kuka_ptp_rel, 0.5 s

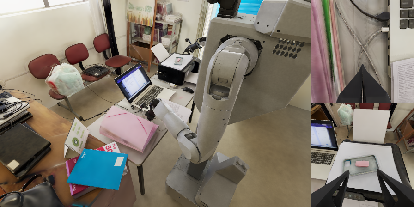R joints 33 -69 -21 93 -60 -26 16, 539 -625 293, 76 13 -64, 18 -98 0, 71. L joints -5 14 -28 -97 57 52 -51, 457 91 17, 37 0 -93, 1 -100 1, 0. Camera -76 785 939, 42 -62 -66, -82 -57 1

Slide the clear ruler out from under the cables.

R: GRIP(72.1)
L: PTP_REL {A1 0.01, A2 0.09, A3 -0.15, A4 0.11, A5 -0.01, A6 -0.21, A7 0.17}
